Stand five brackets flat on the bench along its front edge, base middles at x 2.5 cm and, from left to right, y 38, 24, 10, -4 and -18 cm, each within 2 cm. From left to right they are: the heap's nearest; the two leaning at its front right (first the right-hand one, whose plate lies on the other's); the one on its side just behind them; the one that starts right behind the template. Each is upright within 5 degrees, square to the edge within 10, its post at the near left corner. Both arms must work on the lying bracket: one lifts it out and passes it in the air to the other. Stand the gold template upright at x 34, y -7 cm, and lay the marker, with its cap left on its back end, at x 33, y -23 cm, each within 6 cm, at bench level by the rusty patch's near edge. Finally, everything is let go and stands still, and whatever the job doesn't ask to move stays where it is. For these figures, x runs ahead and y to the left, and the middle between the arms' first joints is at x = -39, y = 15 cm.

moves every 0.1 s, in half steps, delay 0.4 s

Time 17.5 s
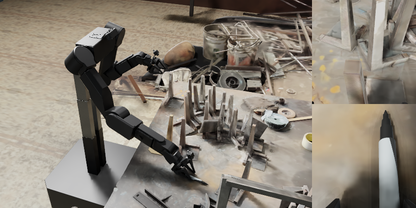C534 R544804539566565463450501413048e443754587 L511755722587541471468500405063e409780759

R474422482492454494500
R473436490493452498500
R480438505493450498500
R486426503493450498500
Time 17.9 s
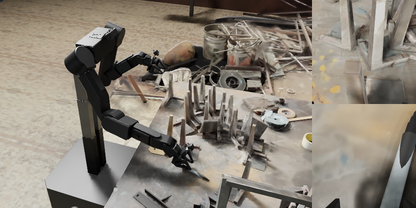C534 R544798552572567482473504404048e437758587 L511755722587541471468500405063e409780759

R481432500494452500500
R478440497496454501500
R477444502496454501500
R481444500498454501500
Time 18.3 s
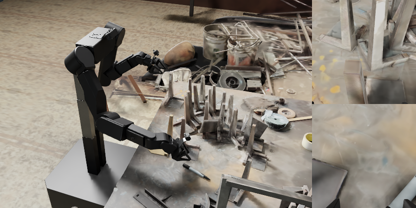C534 R541787559575565513515502401048e433751578 L511755722587541471468500405063e409780759

R481444500497452503500
R480444499498454505500
R480442503498454505500
R481444513496454506500
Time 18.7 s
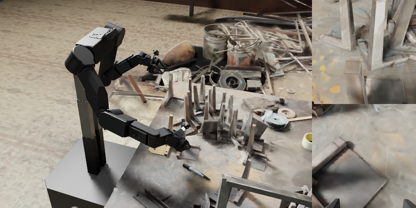C534 R539776568564565542554500416048e440737571 L511755722587541471468500405063e409780759

R484448538492446507500
R480454535490448508500e582424581
R476454523488452508500e552444558
R481464507487466507500
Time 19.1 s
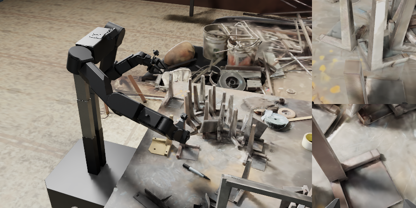C534 R536764572546563562581499441048e454710571 L511755722587541471468500405063e409780759

R486478503491478503500
R490494501499488503500
R492498494
R493498486
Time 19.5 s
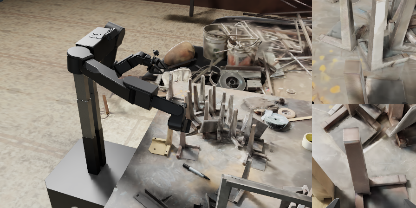C534 R534755581524565572595500468048e469696584 L511755722587541471468500405063e409780759

R497496491e491498486
R497496492e488500485
R499496498e488502483
R501494497e488502483
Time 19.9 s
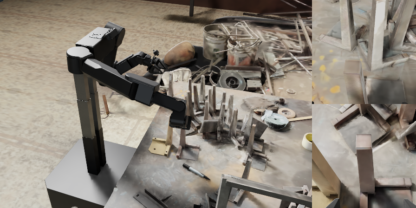C534 R533754582518567572597501475048e471692586 L511755722587541471468500405063e409780759

R502496506508500497500
R496504495
R494506489
R497500492e492502488
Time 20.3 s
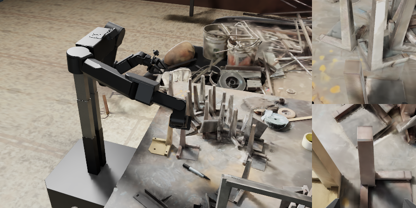C534 R533753581518569571597500476048e471691586 L511755722587541471468500405063e409780759

R498500494e492502488
R499498496e492502488
hold
hold
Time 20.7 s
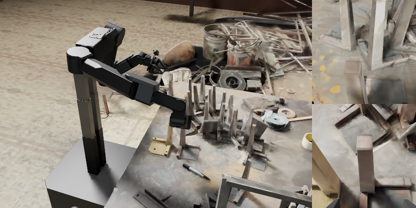C534 R533753582518567572597500476048e471691586 L511755722587541471468500405063e409780759

hold
hold
hold
R502528523
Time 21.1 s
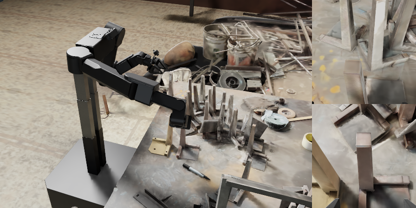C534 R533753581518567571597499476048e470691585 L511755722587541471468500405063e409780759

R506550547
R506564570508498504500
R505566573506496506500e507542508
R510554564
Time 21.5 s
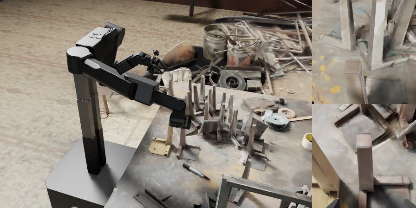C534 R533754582518569570597499476048e470692585 L511755722587541471468500405063e409780759

R515542565
R515526554
R510518541
R507508525
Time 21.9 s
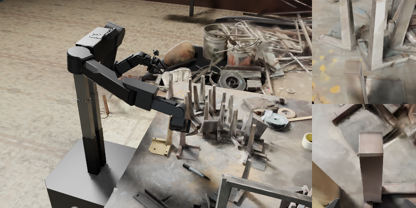C534 R533766590517569570597503475048e468698583 L511755722587541471468500405063e409780759

R506502521
R504500518502498499460
R504500518502498499460
R503502514503498501467e508496512
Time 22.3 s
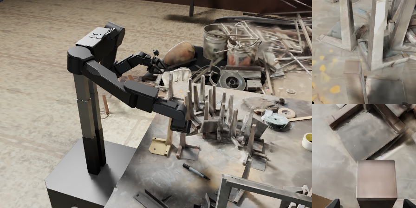C534 R534772597516569571597503475048e469702584 L511755722587541471468500405063e409780759

R501502510503498501480e511496513
R503502509499498503480
R503502509498498501480
R503482508
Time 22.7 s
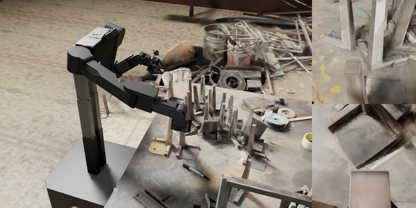C534 R535771598516568571597502476021e469703584 L511755722587541471468500405063e409780759

R501462502
R499448498
R506438492
R512436481504504492490
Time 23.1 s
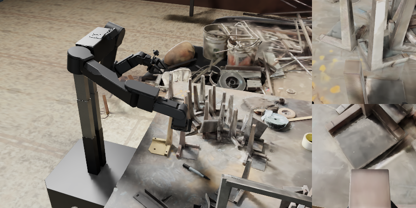C534 R535771599516568571597503476021e470702585 L511755722587541471468500405063e409780759

R517436481503506490490
R516448486503504490490
R512460487505502490490e496470495
R511468483502502493490e499470498
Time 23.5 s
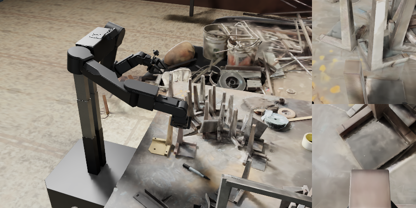C534 R533769602511570571597507478021e469701584 L511755722587541471468500405063e409780759

R506472476496502495490
R511472483500504494490
R514464493507504491490
R507478485498504494490
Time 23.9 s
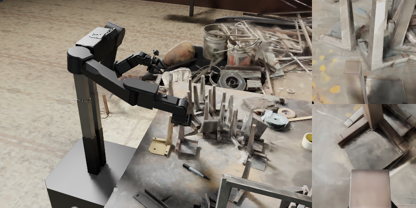C534 R534765602512568573597506478021e469698584 L511755722587541471468500405063e409780759

R503486486
R500490494e500492500
Re505492507
hold
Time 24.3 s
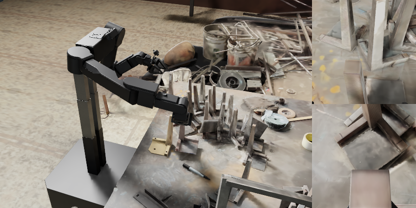C534 R535763601513569571597505477021e469697583 L511755722587541471468500405063e409780759

hold
R504500505
R501502504
R499506496
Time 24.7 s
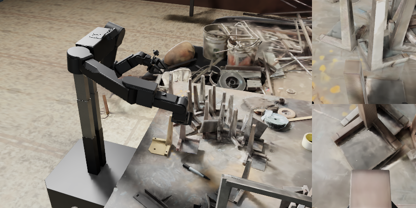C534 R535761599515569571597503476021e468695582 L511755722587541471468500405063e409780759

hold
hold
hold
hold
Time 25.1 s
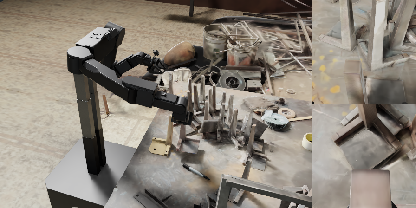C534 R535761599515568571597503476021e468695582 L511755722587541471468500405063e409780759

hold
hold
hold
hold
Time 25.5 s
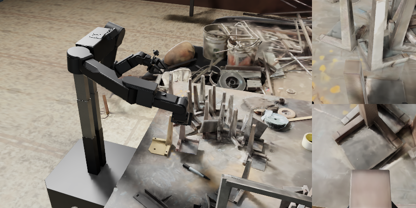C534 R535761599515569571597504476021e467695581 L511755722587541471468500405063e409780759

R481496477499506498490
R464494451499512496490
R434490428504514494490
R416504420499516498490
R405506447502508499490e388500419
R405500477503500497490e399488436
R397500492
R398494500
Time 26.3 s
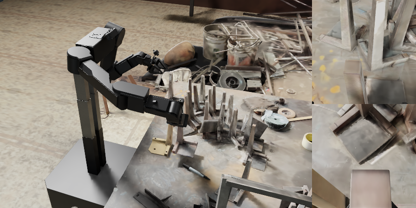C534 R529760590523569568594501467021e455696570 L511755722587541471468500405063e409780759

R396498499500498500490
R393506502
R387514511
R388520514
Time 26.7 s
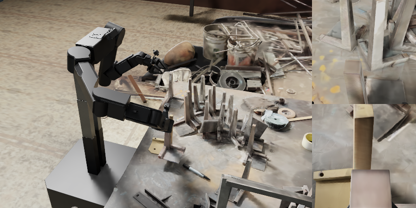C534 R511759583527568568593500463021e435696557 L511755722587541471468500405063e409780759

R402520516
R414522514
R434524513
R447524513
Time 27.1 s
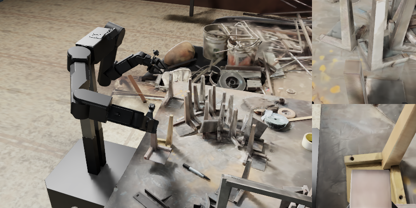C534 R493760581529568567592499462021e416694550 L511755722587541471468500405063e409780759

R470522511
R482520509
R491510505
R491502505
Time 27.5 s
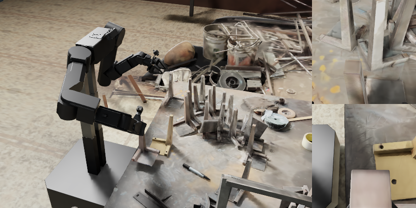C534 R479764582527568568593500463021e404694548 L511755722587541471468500405063e409780759

R494498506
R493500505
R493500505
R493500505
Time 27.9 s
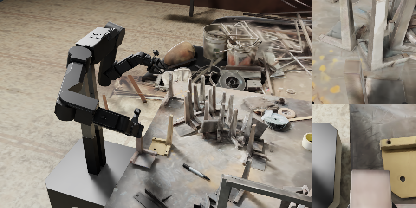C534 R477768582527568568593500463021e403695548 L511755722587541471468500405063e409780759

R493500505
R494500502
R497500497
hold
hold
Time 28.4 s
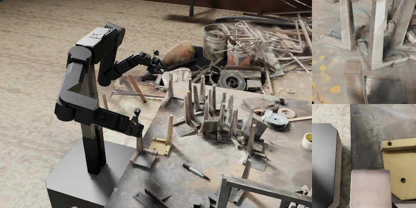C534 R477768583527568568593500463021e402695548 L511755722587541471468500405063e409780759

hold
hold
R501510502
R501520508
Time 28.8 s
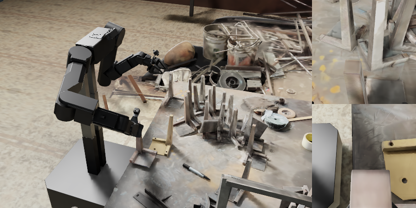C534 R476767583527568568593500464021e402696548 L511755722587541471468500405063e409780759

R501522508
R500520513
R504512511500500500540
R501508510500500500540
R500506511501498502537
R494510508499496504517
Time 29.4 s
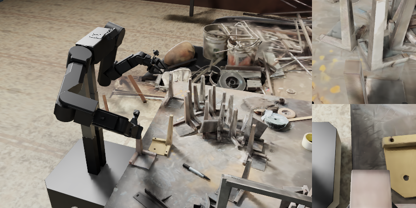C534 R476770583528568567593500462021e402696548 L511755722587541471468500405063e409780759

R496510508
R498512505
R497510503
R497508503
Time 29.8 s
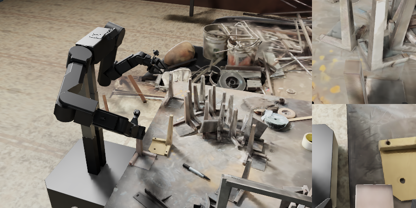C534 R477770584530567568592498461061e402697548 L511755722587541471468500405063e409780759

R499508504
R499506504
R499504503
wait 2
R500500500500500500460
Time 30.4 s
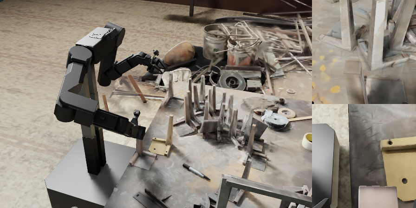C534 R477771584529568568593499462063e402697548 L511755722587541471468500405063e409780759

R500500500500500500460
R500500500500500500460
R500500500500500500472
R500500500500500500480
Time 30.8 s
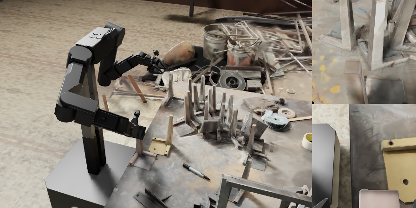C534 R477771584528568568593499462056e403697548 L511755722587541471468500405063e409780759

R500500500500500500480
R499500498500500500480
hold
hold
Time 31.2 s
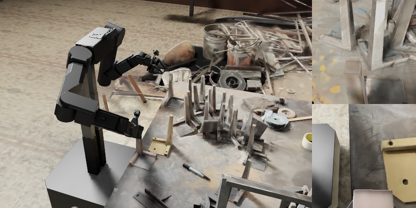C534 R477771584528568568593499462020e403697548 L511755722587541471468500405063e409780759

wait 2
R500496500
R500492500
R501488502
R503486501
R506484504
R507484508
R508486512
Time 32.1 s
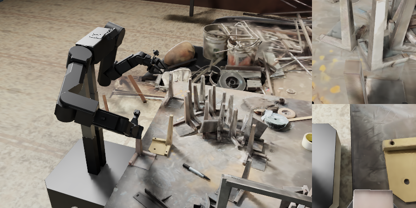C534 R476771584528568568593500462021e403697548 L511755722587541471468500405063e409780759

R508490512
R506494511
R506496511
R505498509
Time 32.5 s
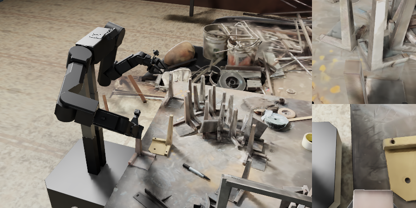C534 R476771585527569567592500462021e403697548 L511755722587541471468500405063e409780759

R503498509
R505498509
R505500509
R505500509
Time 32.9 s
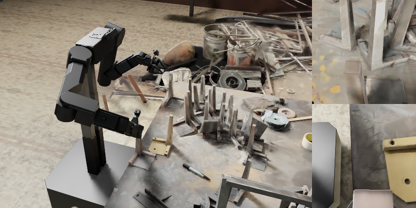C534 R477771585528569567592500462021e403697548 L511755722587541471468500405063e409780759

R503500509
R503500509
R503500509
R503502508
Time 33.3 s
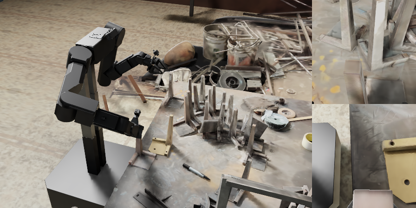C534 R477771585528569567592500462021e403697548 L511755722587541471468500405063e409780759

R500502506
R500502506
R499502504
R499502504
R499502504
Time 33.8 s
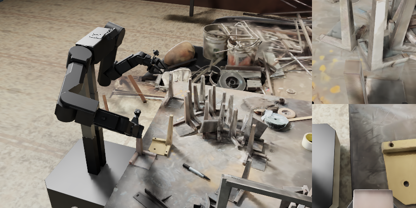C534 R477771586528568567592499462021e403697548 L511755722587541471468500405063e409780759

R499498504
R499494503
R501494502
R501494502
R503494501
R502494499
R502494499
R502494499
R502496499
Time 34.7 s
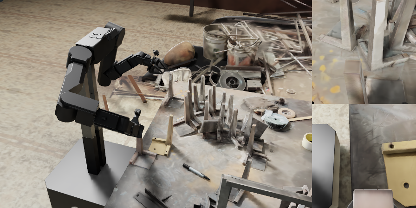C534 R477771586528568568593499462021e403697548 L511755722587541471468500405063e409780759

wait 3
R503496501
R503496503
R503494503
R503494503
R503496501499500498540
R503496501499500498540
R503496501499500498537
R501498497500500500517
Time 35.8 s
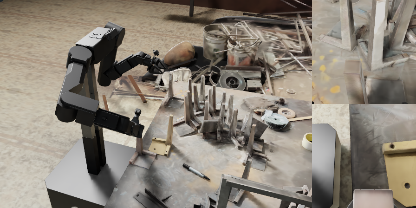C534 R477771586528569567592500462021e403697548 L511755722587541471468500405063e409780759

hold
R502500495
R501500496
hold
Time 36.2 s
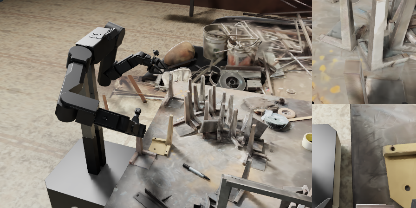C534 R477770587528568568593499463061e403697548 L511755722587541471468500405063e409780759

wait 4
R495480485
R488458472502500499500
R496428482507498495500
R499410498511496494500
R527422505508496493490
R546442505504498494490
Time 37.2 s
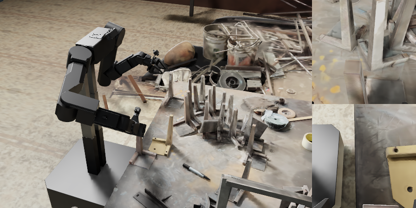C534 R476768587525568569594501465063e403696548 L511755722587541471468500405063e409780759

R582472496503498497489
R608490493502496499495
R619506483502500499500
R618504475
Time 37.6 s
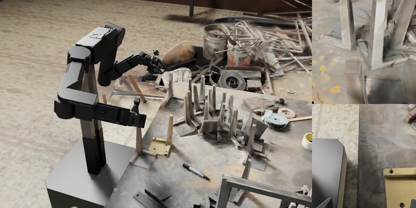C534 R479752588525562575595500468056e404692549 L511755722587541471468500405063e409780759

R599504473503506497500
R582512479504504501500
R555512489507504502500
R542508493506506500500e546490522
